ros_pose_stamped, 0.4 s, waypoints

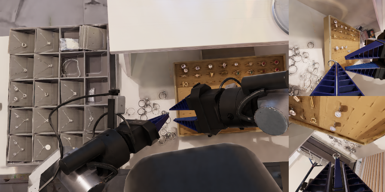R 286 -76 109, 21 62 -75, -88 -22 -43, 28. L 288 -51 93, 44 -78 -44, -27 -59 77, 4. Camera 116 29 1113, 22 -4 -97, -16 -99 0
right_pose: {position: {x: 0.2865, y: -0.0763, z: 0.1092}, orientation: {x: -0.775, y: 0.525, z: 0.092, w: 0.340}}
right_gripper: {position: 0.0281}
left_pose: {position: {x: 0.2883, y: -0.0507, z: 0.0928}, orientation: {x: 0.849, y: -0.012, z: 0.268, w: 0.455}}
left_gripper: {position: 0.0039}

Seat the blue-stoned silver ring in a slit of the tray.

right_pose: {position: {x: 0.2884, y: -0.0697, z: 0.1022}, orientation: {x: -0.774, y: 0.525, z: 0.093, w: 0.341}}
right_gripper: {position: 0.0280}
left_pose: {position: {x: 0.2869, y: -0.0506, z: 0.0920}, orientation: {x: 0.850, y: -0.011, z: 0.267, w: 0.455}}
left_gripper: {position: 0.0000}
